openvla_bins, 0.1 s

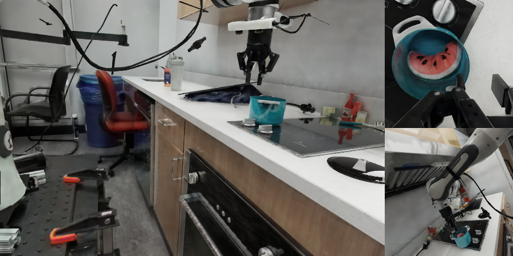R 204 -156 756, -7 96 27, -75 -23 62, 38. Camera 170, 6 -96 -27

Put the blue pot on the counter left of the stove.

128 128 128 128 128 128 111
